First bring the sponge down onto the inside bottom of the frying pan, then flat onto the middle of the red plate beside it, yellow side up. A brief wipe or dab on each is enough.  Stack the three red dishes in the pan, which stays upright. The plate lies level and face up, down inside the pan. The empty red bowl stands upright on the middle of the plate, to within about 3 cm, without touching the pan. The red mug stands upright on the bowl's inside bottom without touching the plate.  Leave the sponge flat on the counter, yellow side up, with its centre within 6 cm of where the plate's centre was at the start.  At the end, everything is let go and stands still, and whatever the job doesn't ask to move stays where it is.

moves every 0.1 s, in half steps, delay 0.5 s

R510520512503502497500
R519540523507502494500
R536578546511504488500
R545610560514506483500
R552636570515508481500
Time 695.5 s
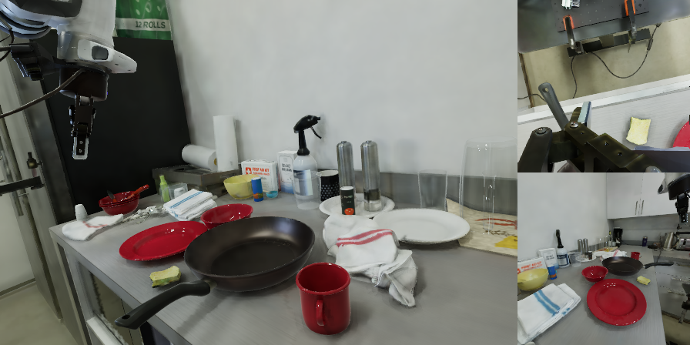C513 R415516388479596480446506584085e347447316

R554650576517510480500
R550658571515510481500
R546662566515510481500
R538666551512510484500
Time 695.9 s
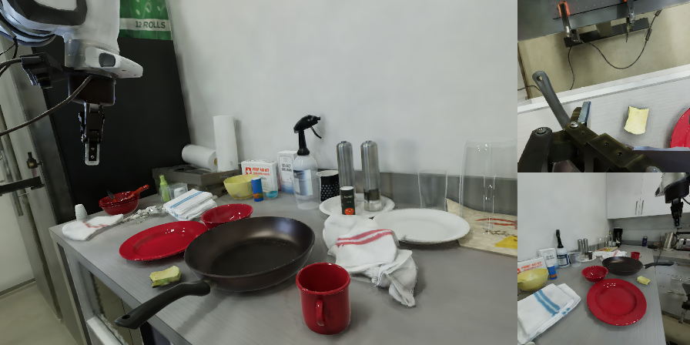C513 R419521392483597484446504584085e349447317

R531668541509508487500
R520656525505506490500
R513642515502506493500
R507608504500504494500
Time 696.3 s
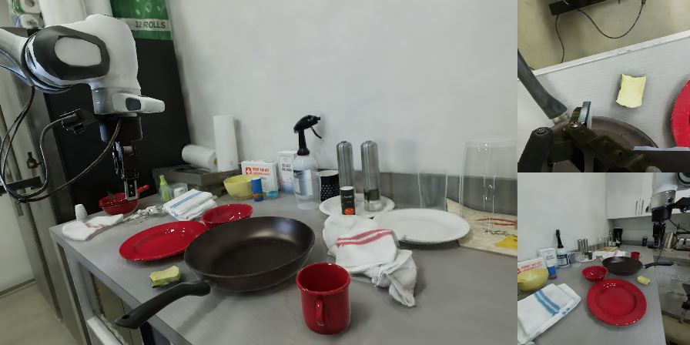C513 R428543404492600494449502586085e354447323

R504580501
R501544498
R501518496
R501504496
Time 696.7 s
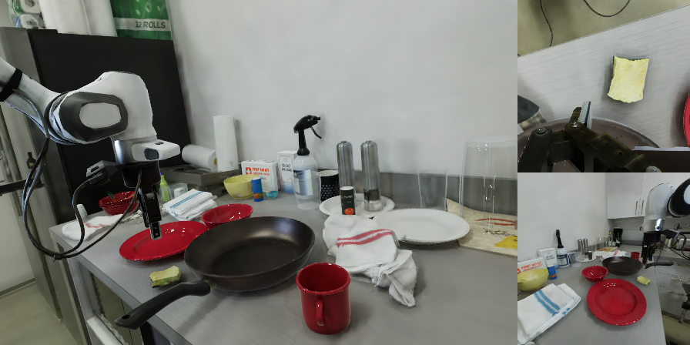C513 R433567411498600499452500588085e363448331

R500498494
R500498494
R498498494
R498498494
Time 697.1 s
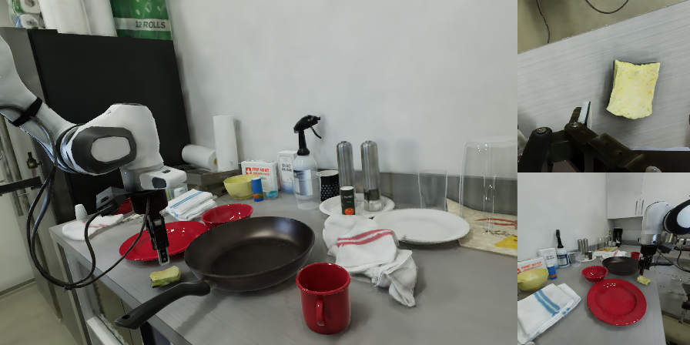C513 R434581412499600499453500588085e369449337

R498498492
R498496494
R498494494
R499494496
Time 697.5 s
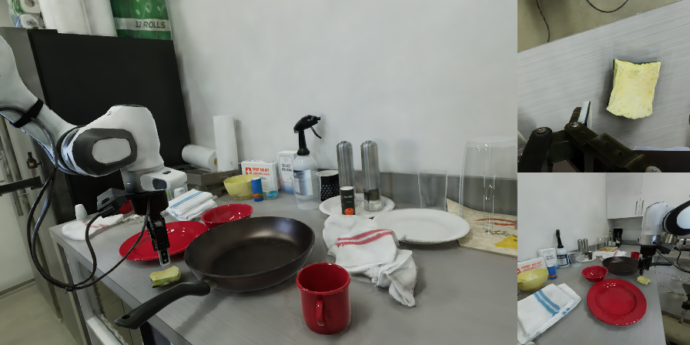C513 R434581412499600499453500588085e370449338

R498496499
hold
hold
hold
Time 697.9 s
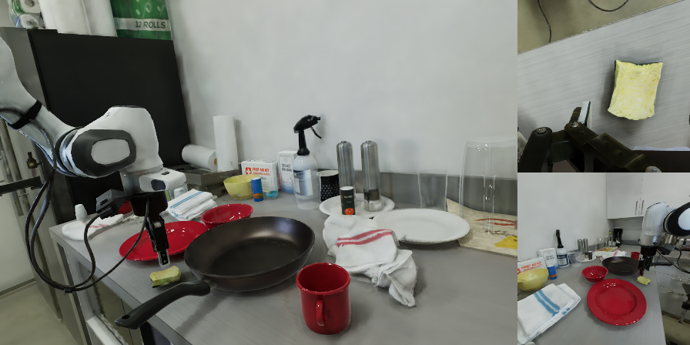C513 R434581412500600499453501589085e370449338

hold
hold
R502518501501500502488
R502536501501500502488
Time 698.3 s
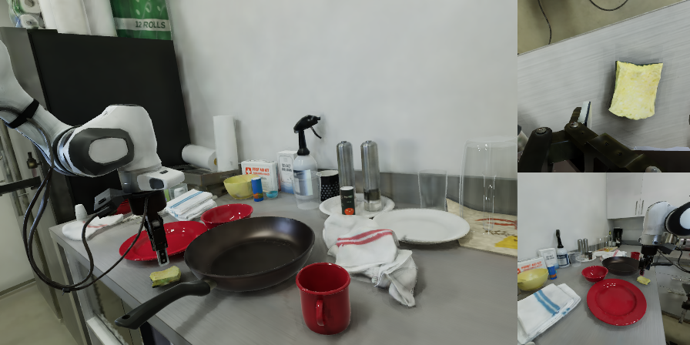C513 R434580411501600499453501589085e369449337

R503558503501500502491
R504576505
R506576507
R506568507
R508546506
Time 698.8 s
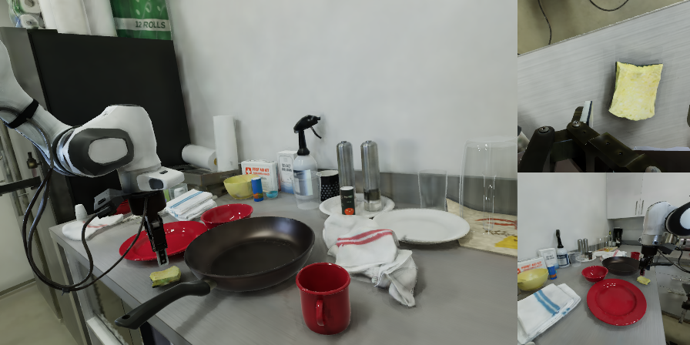C513 R433581411501600499453501589078e369449337

R508528506
R510514505
R510508505
R510506505
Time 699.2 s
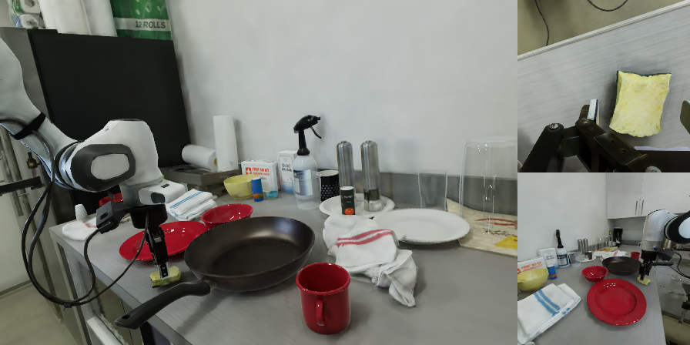C513 R433590411500600500453500588073e373451341

R508504506
R507504504
R505504503
hold
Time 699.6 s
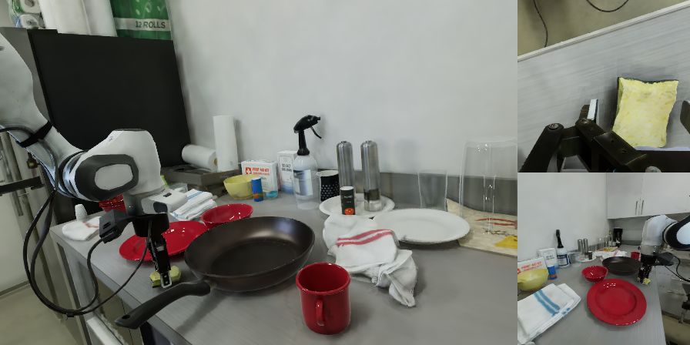C513 R433592411500600500453500588073e375452343

hold
hold
hold
hold
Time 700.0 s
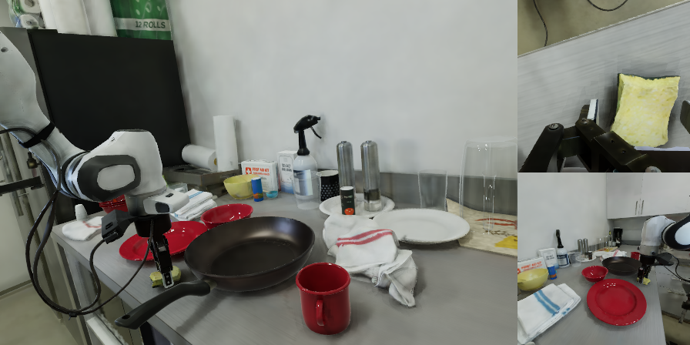C513 R434593411500600500454500589073e376452343

hold
hold
hold
hold
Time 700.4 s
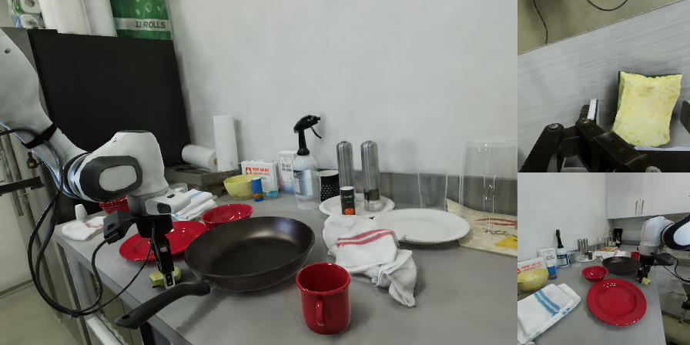C513 R434593411500600499454500589073e376452344

hold
R498496501500500500460
R498496501500500500460
R498496499500500500460
R499496498500500500460
R499496498500500500460
R499496498500500500460
R495470497500500500460
R491442498500500500460
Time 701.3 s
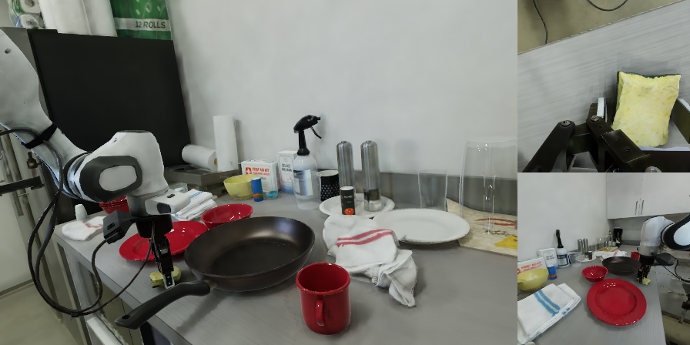C513 R434593412500600499453500588052e376452344

R484396496
R480358497500498500490
R507358504500488500490
R536374510501478502490
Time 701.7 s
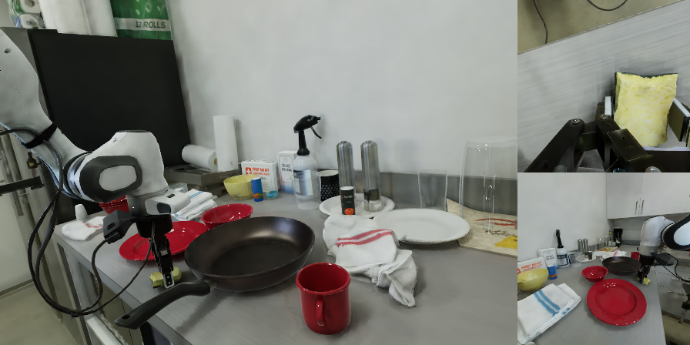C513 R434593412500600500453500588049e376452343

R588422522501460504490
R632466532499446504490
R666506541498436507490
R686532550496432507490
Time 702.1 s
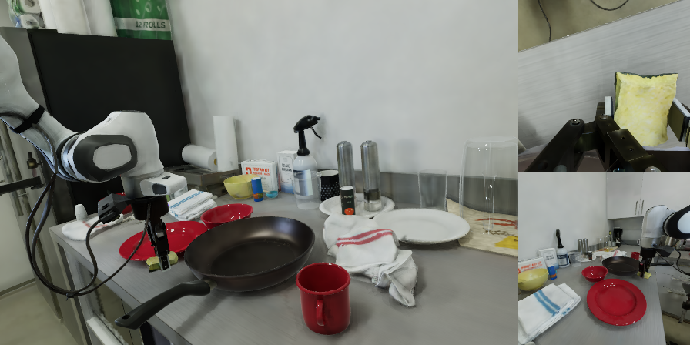C513 R434577412501600499452502588049e370449338

R685570554496432507490
R680598558496436507490
R642626550498448507490
R610644543498458507490
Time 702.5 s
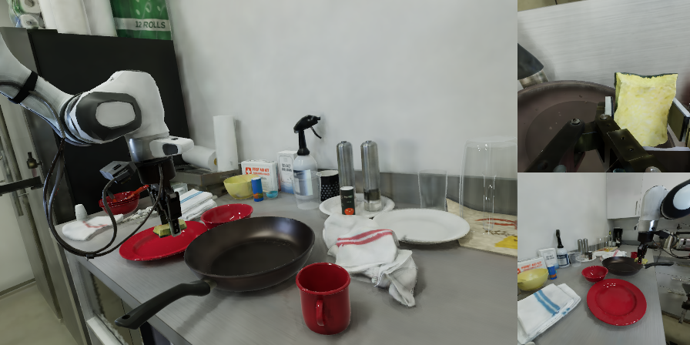C513 R445564414504600500437502578049e368449335

R572634533500472506490
R550618527501482504490
R531588522502488501490
R523562516504492501490
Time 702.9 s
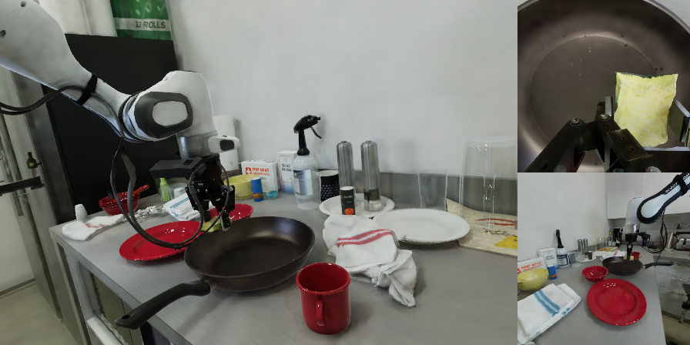C513 R470569419503600500416503555049e384456346

R518538511504494499490
R513524509504494499490
R512518507504494501490
R510516507504494501490
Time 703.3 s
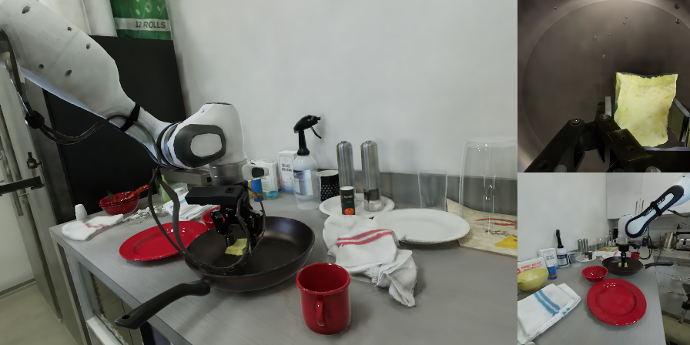C513 R479587422500600498410501544049e397466355

R510518505
R508518506
R508518506
R506514505
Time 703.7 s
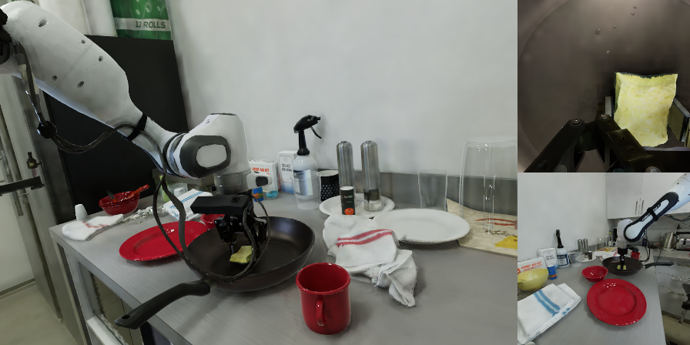C513 R480591423501600498410501543049e399469357

R504510505
R501508504
R499506504
R499506502
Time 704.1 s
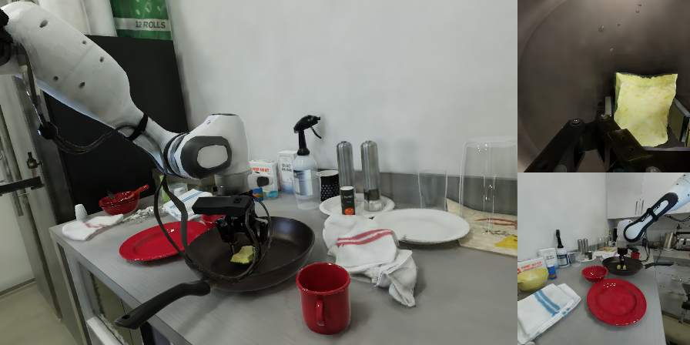C513 R481592423501600499409501541049e400470357

R499506502
R499506502
R499506502
R499506502
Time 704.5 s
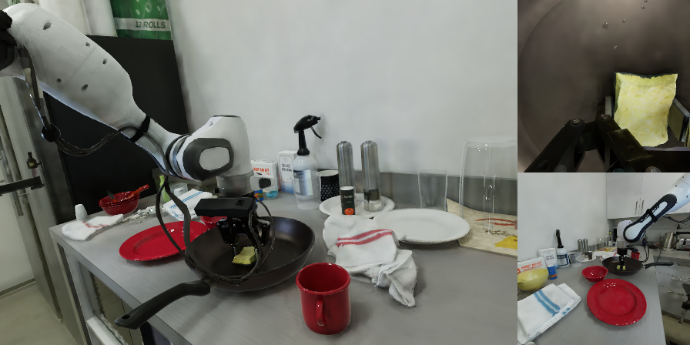C513 R482593423501600500409501540048e401470357

R499506502
R499506502
R499506502
R497482503
R495456506
R474414518500492500490
R452374527498484501490
R407366544497468503490
R370368555496456501490
R343402563494446502490
R328438561494442500490
R326466553491440498490
R331478550491438496490
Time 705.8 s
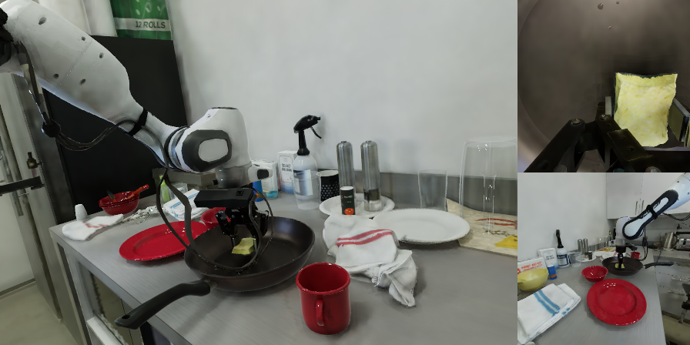C513 R480586428501600501407501536048e399469356

R339484547493438496490
R344486550494438495490
R355506547494440493490
R364524546496442493490
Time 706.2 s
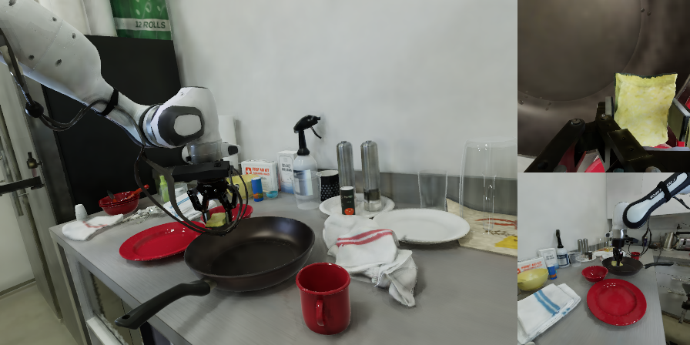C513 R461574444500600504401499511048e391463356

R395554533496454493490
R421580523496464495490
R459584508496476495490
R482578497496486495490
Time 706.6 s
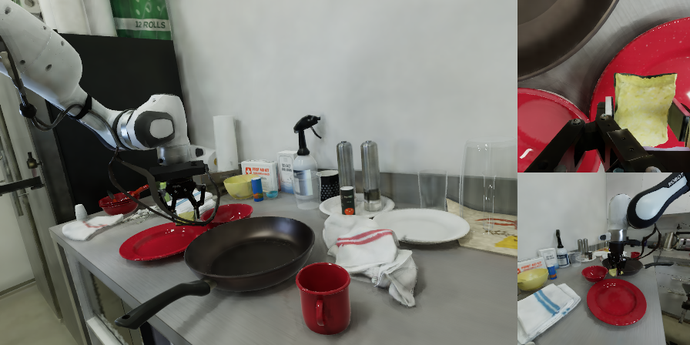C513 R436575457498600502402498479048e386462359

R497554490496492495490
R502532487498494494490
R504506486498496492490
R504506484496498493490
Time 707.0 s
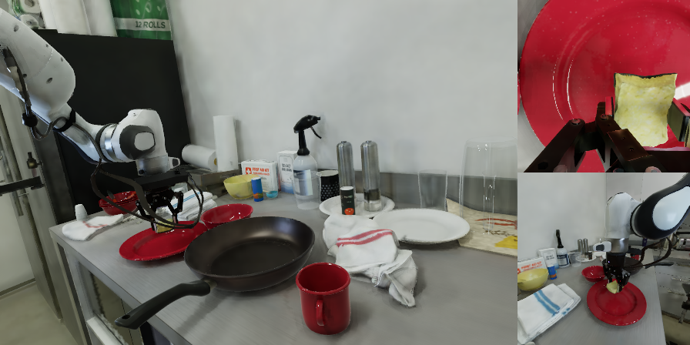C513 R418583465498600501410499457048e384464364

R503506482496498495490
R503504482496498495490
R503504482496498495490
R503504482496498495490
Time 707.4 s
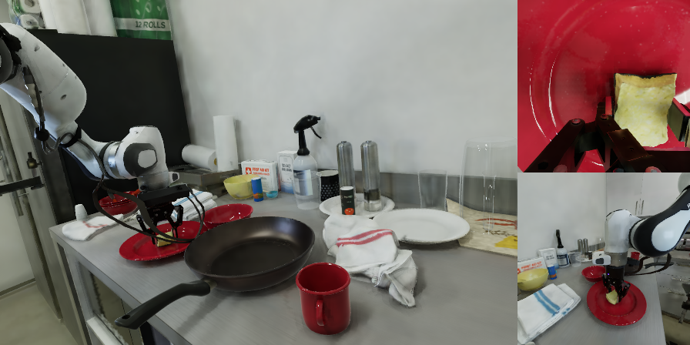C513 R416593466498600501411499454048e386468368

R503504482496498495490
R503504482
R503504482
R503504482
R503504482
R503504482
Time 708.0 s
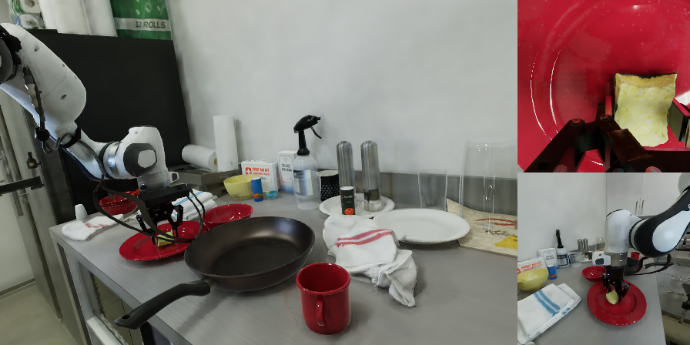C513 R417593466499600501412499453048e386468368

R503504482
R503502482497500497515
R503500482497500497515
R503476482497500497515
R502448485497500497508
R493406483503500489500
R483368478506500479500
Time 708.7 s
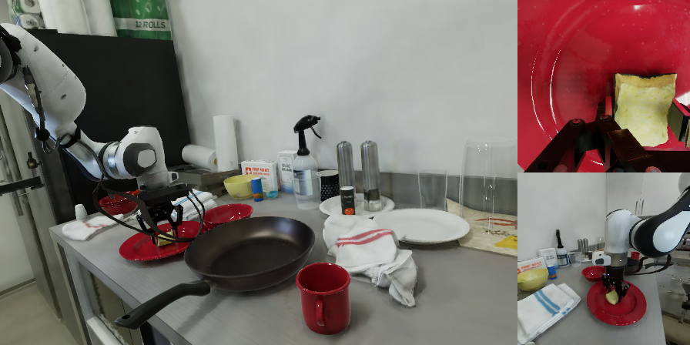C513 R417593466499600501412500453048e386468368

R455366461517502459500
R428380440526504440500
R411414424532506430500
R421444421528504446500
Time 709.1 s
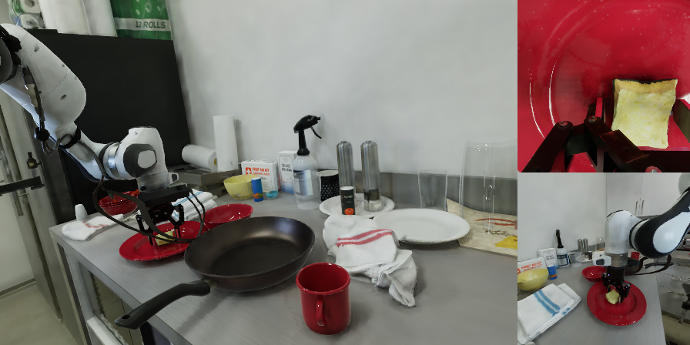C513 R417592466500600501412501453063e384466366

R431460420528506452500
R457464433525506464500
R459468439527508459500
R467468451525508464500
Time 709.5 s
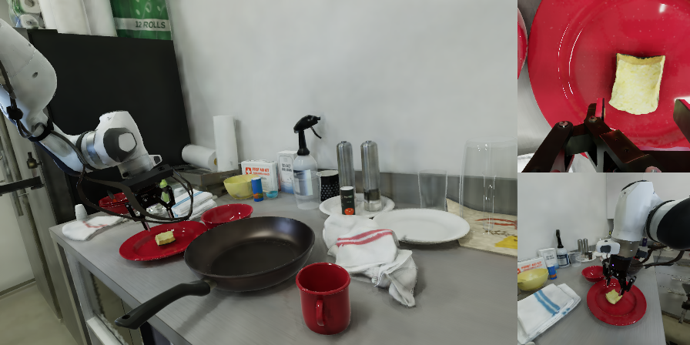C513 R413579467520597511415522452063e377459360

R454468451530508454500
R469464459526508459500
R460464456531510449500
R453464453536510439500
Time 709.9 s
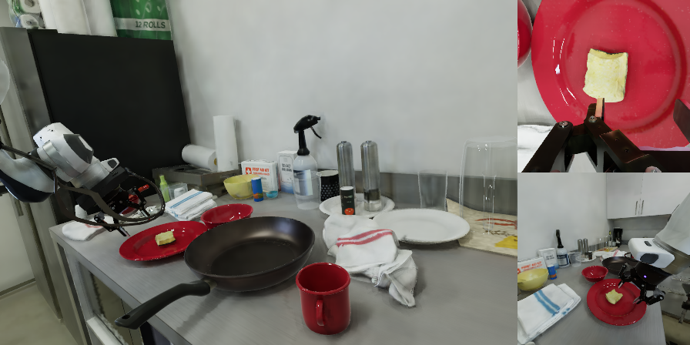C513 R402576459542588523425548455063e367453351

R449466454538508439500
R448470459539506443500
R465470473535504454500
R480472483529504462500
